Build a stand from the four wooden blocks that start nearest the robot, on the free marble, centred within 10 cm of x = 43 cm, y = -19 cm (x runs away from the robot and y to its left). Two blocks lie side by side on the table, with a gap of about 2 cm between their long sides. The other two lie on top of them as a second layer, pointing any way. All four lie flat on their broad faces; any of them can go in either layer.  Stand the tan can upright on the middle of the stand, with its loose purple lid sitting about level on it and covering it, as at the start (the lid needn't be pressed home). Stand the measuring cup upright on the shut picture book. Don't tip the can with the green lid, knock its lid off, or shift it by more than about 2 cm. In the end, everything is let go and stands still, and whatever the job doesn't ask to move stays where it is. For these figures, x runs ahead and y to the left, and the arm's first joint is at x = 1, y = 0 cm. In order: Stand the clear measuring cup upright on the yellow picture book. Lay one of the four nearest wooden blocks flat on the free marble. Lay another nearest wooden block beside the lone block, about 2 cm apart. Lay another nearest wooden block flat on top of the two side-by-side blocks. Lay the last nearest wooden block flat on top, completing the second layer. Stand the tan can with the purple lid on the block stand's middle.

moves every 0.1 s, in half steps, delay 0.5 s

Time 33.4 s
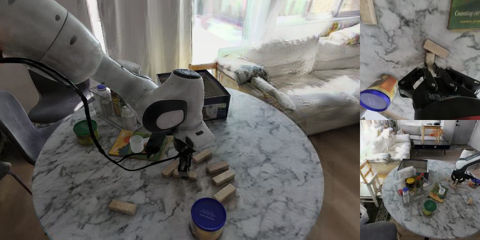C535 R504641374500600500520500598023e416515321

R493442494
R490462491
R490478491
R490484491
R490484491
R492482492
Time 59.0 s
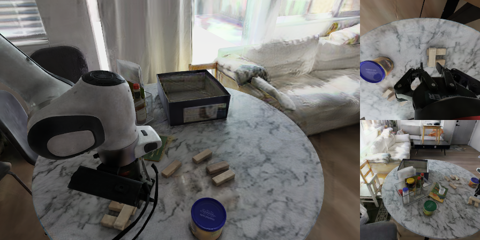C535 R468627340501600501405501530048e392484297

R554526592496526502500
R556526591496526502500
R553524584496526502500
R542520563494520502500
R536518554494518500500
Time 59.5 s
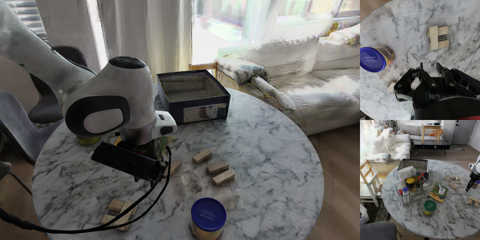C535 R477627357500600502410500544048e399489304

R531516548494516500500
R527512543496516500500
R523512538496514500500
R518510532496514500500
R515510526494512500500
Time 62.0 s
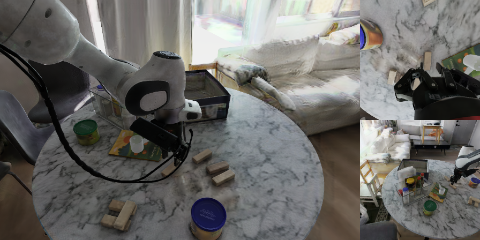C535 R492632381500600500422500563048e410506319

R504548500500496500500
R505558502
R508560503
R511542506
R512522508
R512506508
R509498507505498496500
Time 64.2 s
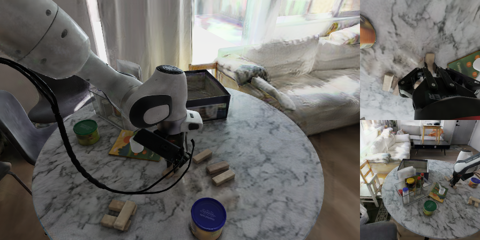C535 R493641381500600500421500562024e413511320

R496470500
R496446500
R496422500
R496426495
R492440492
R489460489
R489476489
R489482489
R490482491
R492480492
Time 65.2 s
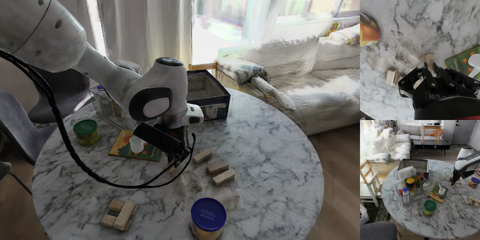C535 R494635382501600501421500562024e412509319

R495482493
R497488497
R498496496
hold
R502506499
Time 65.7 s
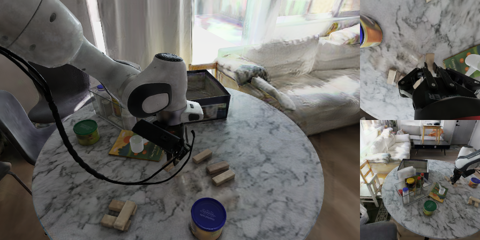C535 R493633381500600500421500562024e411507319

R503504501
R505504502
R505502502
R505502502
R505502502
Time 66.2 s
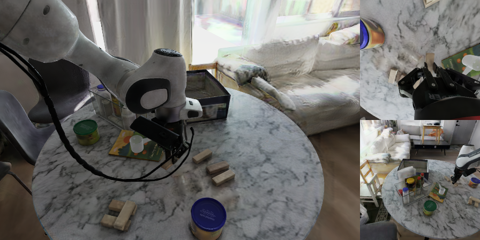C535 R492631381500600500421500562024e410505318

R505502502
R505502502
R490474487500494500490
R474444474500490500490
R451414451500482500490
R429392430501478502490
R415396421501476502490
R409410417501478502490
R406428422501480502490
R405450423501480502490
R407464424501480502490
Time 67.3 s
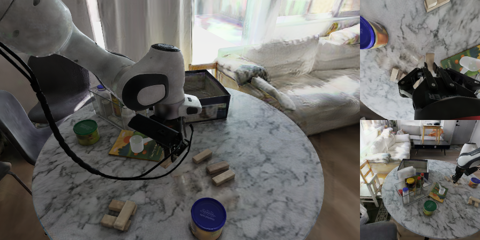C535 R491626378501600500419501559024e407501316

R410472425501480502490
R412482426502480499490
R415488427504480498490
R418494428506480498490
R422512433506482498490
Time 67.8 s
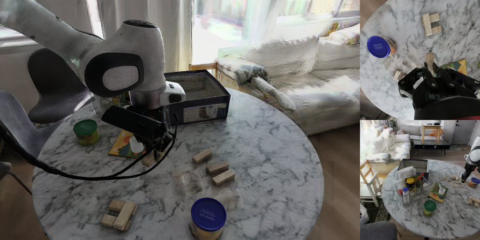C535 R479612365500600499413501549023e395487305

R426526438506482498490
R432536442506482498490
R444554454506482498490
R457566466506482498490
R469568474506484498490
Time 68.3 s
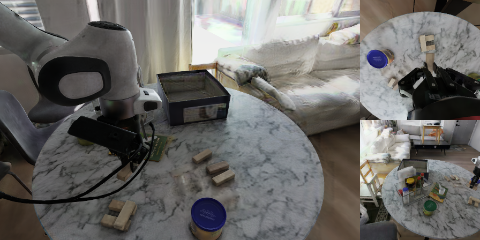C535 R465611352499600497408500540023e384480297

R483554485506488498490
R493550494506490498490
R502546499504492498490
R505544502504494500490
R506542504504494500490
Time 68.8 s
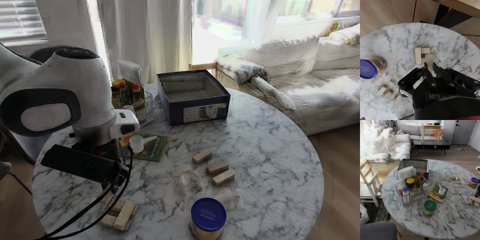C535 R454621342499600498405500531023e380479294

R509536505504496498490
R509530505
R509526505
R509522505
R509522505504496498490
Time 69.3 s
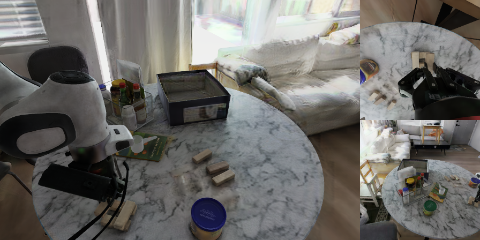C535 R451630340499600498403500526023e384480297

R509520505
R509516505
R509510505
R509506507
R511502506
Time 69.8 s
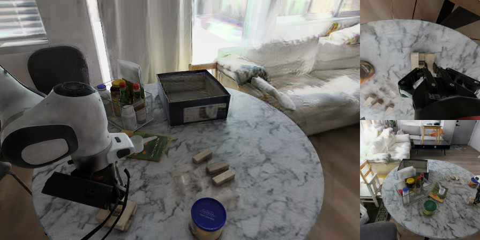C535 R451635340499600498403500526023e388482299

R511500506
R511500506
R509502505504498498514
R506502504503500501511
R504502505503500501511
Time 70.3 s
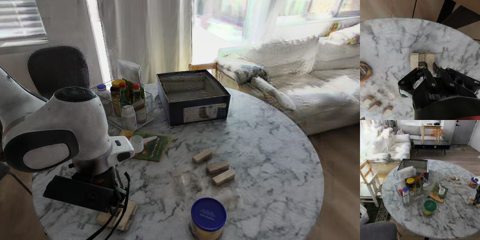C535 R451637340499600498403500525023e390483300

R502502506
R500500504
hold
hold
hold
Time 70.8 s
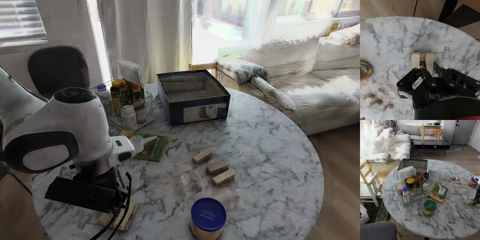C535 R452637340500600500403500524033e390483300

hold
hold
hold
hold
hold
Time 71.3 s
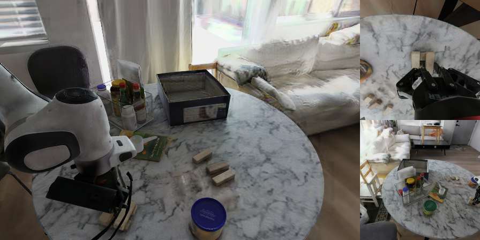C535 R452637341500600500403500524034e389483300

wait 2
R502464499496498500500
R506430500492494501500
R529406501480486504510
R549390499469478504510
R571408498463476505514
R586432498460478502507
R577462498466484501505
R584488499463486500507
R591504500461484501507
R587510500465486500506
R595510503464484498508
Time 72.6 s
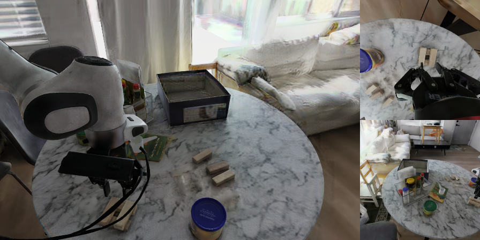C535 R461621342498599487400499510052e388482299

R601508503462482497508
R591502500464482496506
R597500503463480494507
R603500502462478492507
R594498502465480493507
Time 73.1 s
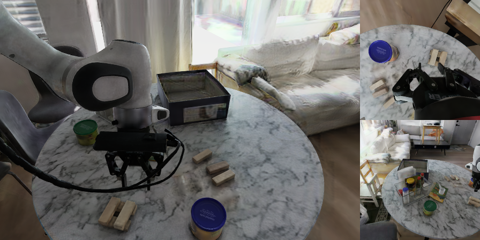C535 R473619343499596471400499500059e394487304

R597500504464480491507
R597500503464482491508
R593498504466482491505
R572496502473486492500
R564498501475488491507
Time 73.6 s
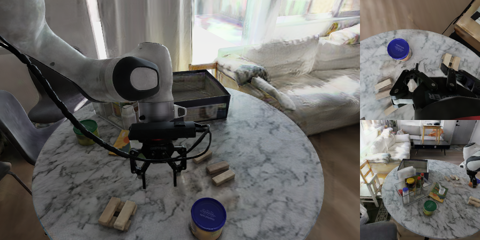C535 R488620343505589455401499487074e403496312

R555498501476490490507
R552498500476490490505
R546498500479490491500
R541496500481492491500
R537494500481492491500
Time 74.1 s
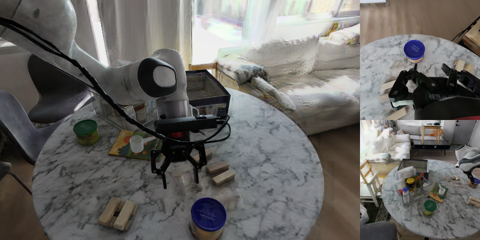C535 R501621344512582444403499477082e409506319

R535492500481494491500
R535492500482494493500
R532492499483494492500
R528490499485494491500
R521488498488496492500
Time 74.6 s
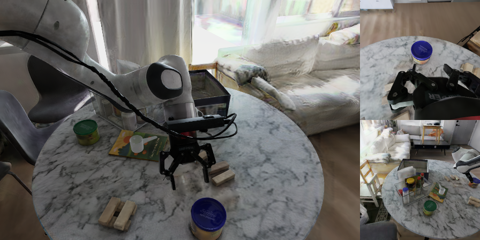C535 R507623345516577439404498472089e412513323

R516484497488496492500
R514484498488498492500
R512484497489498494500
R509488501491498495500
R504494500496500495500
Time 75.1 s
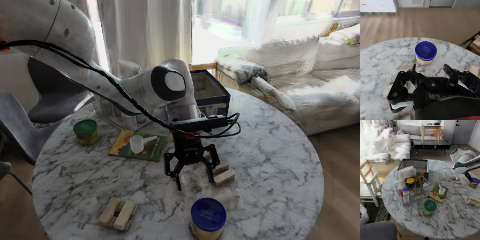C535 R511624345519574436405498470089e413516325

R504498498
hold
hold
hold
hold
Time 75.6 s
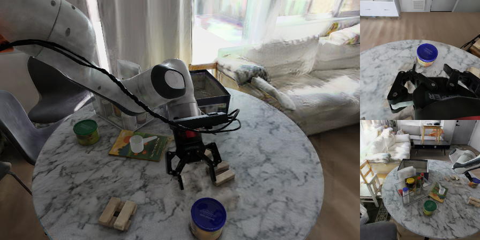C535 R512622345522571433405499468089e413517326

hold
hold
R501518491
R505538481
R507554471
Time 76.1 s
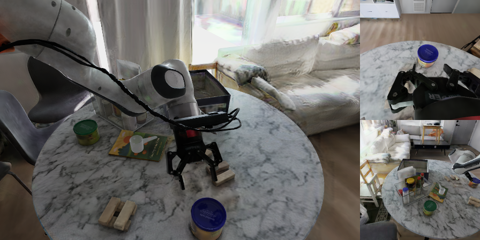C535 R513622345522571433405499468089e413518327

R511564465
R515564459
R516558456
R515544459
R513530464
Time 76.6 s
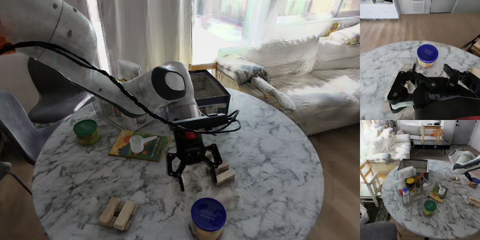C535 R513625343521570432405500470089e414519327

R510520467
R509516470
R506514469
R506516467
R503512477
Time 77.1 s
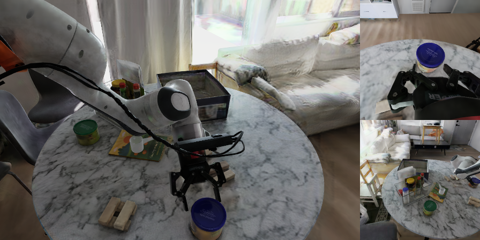C535 R515634336521570431405499470089e417523326

R500510485
R498506494
R497504497
R497504499
R497504497
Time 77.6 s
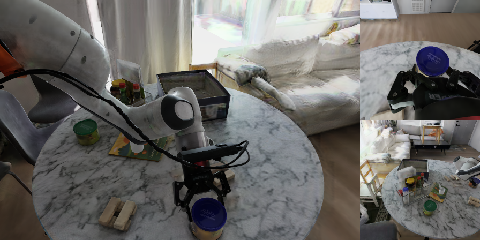C535 R518636330521570431405500470089e418523324

R497502497
R496498495
R496494495
R495492498
R496492500500500500460
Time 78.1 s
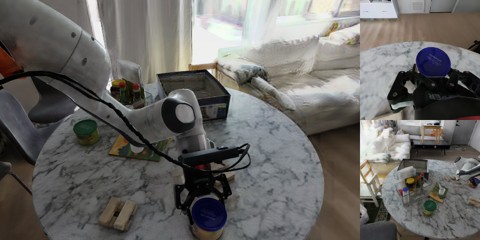C535 R518637330521570432405500470089e418523324

R496496502500500500460
R499500503498500501460
R499502503498500501460
R499502503498500501460
hold
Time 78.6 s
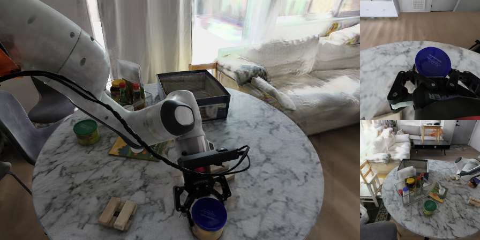C535 R518638329522571433405500469087e418522323

hold
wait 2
R503480501
R502460499
R502430499
R502406499
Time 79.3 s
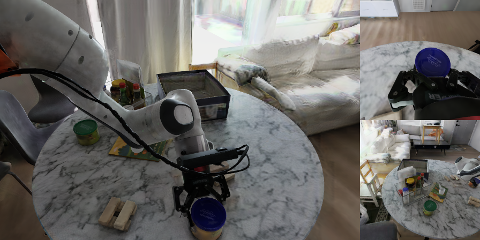C535 R517637329522571433405500469085e418521323

R500420500
R497444499
R491474495
R489492494
R489498494
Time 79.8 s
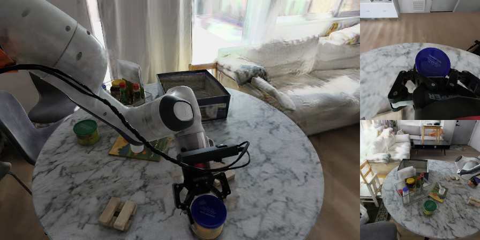C535 R518633329522570433405501469085e417520323

R490496496
R492494497
R495492498
R496494500
R496496502
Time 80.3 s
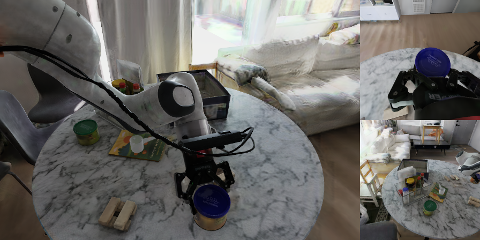C535 R519625330523570432405501469085e416516322

hold
hold
hold
hold
hold
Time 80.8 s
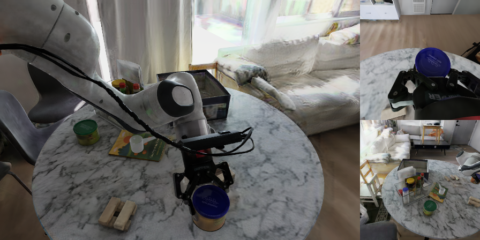C535 R518624329522570432405500469085e415515322

hold
hold
R473496503
R444494506500498500490
R433490506
